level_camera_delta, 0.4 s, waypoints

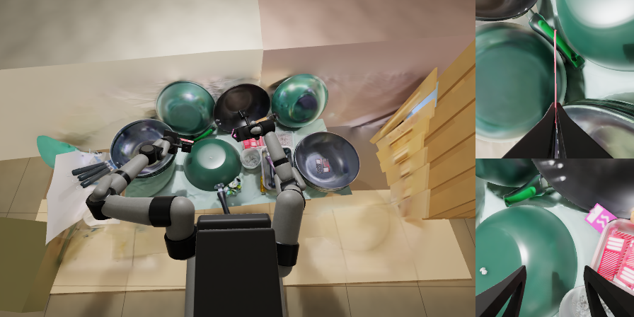R 13 1146 722, -52 79 34, 81 33 48, 57. L -273 1105 669, 28 73 62, -20 68 -71, 1. Camera 1313, 1 89 46, 100 -1 0

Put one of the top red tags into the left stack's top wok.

R573541542508532475501 L406511500483461506499
